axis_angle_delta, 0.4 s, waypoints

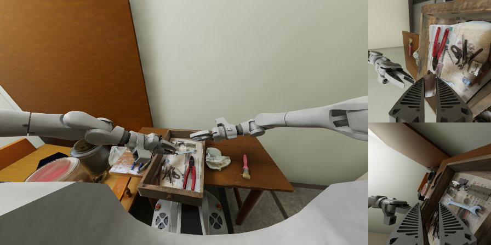R 269 -31 172, 10 96 -28, 43 -29 -86, 48. L 188 93 151, 33 -71 -62, -4 65 -76, 31. Base. Camera -239 22 582, 86 1 -51, 0 -100 -1

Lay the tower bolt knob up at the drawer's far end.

right position: -0.6 0.3 0.2; rotation: 0.53 0.59 -0.61 14.0; gripper: 4.8
left position: 1.9 -1.7 1.7; rotation: -1.00 -0.06 -0.06 16.8; gripper: 2.5
base: 0.0 0.0 0.0
